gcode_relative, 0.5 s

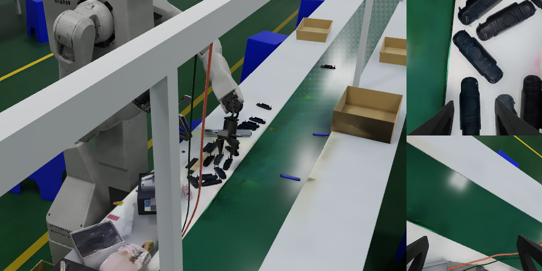R 453 -244 318, 79 1 -61, 32 -86 40, 89. L 455 87 59, 5 -46 -89, -99 -10 0, 42. Camera 1150 -1560 1169, -38 78 -49, 90 44 0

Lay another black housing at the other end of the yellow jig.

T1 G91 G1 X0.0 Y0.0 Z0.0 A0.0 B0.0 C0.0 S89.3
T2 G91 G1 X3.1 Y1.8 Z-8.1 A0.3 B0.0 C0.9 S43.1
